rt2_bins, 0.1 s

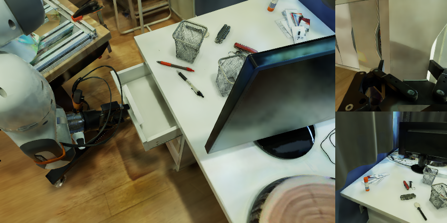R 309 137 -114, 36 85 -39, 16 35 92, 88. Camera 668 -36 626, -30 34 -89, 75 66 1

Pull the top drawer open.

0 125 122 127 125 129 128 1
